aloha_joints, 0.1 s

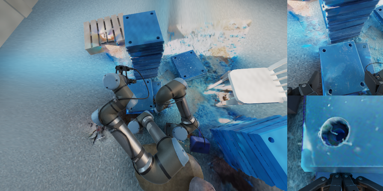R joints -51 -142 -135 -1 114 -61, 288 -4 82, -34 26 -90, 94 18 -30, 1. L joints -45 -53 -109 -86 72 40, 370 272 727, 49 3 -87, 2 -100 -2, 88. Camera 75 74 1317, 29 9 -95, 12 -99 -6
[-0.789, -0.924, -1.909, -1.492, 1.264, 0.704, 1.00, -0.882, -2.480, -2.359, -0.011, 1.994, -1.062, 0.01]

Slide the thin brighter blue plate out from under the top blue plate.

[-0.789, -0.924, -1.909, -1.492, 1.264, 0.704, 1.00, -0.876, -2.483, -2.359, 0.000, 2.012, -1.051, 0.00]
